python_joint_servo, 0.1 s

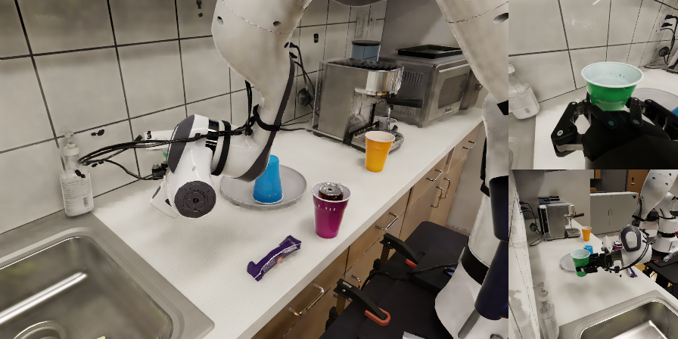R joints 37 38 -17 -115 -114 128 -24, 695 98 262, 84 -48 -25, -49 -87 0, 72. Camera 5 545 654, 61 -65 -46, -73 -69 0
arm.servo_j([0.646, 0.668, -0.292, -2.008, -1.997, 2.231, -0.411])
arm.gripper.move(0.072)

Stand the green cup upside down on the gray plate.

arm.servo_j([0.647, 0.658, -0.293, -2.015, -1.989, 2.227, -0.418])
arm.gripper.move(0.073)
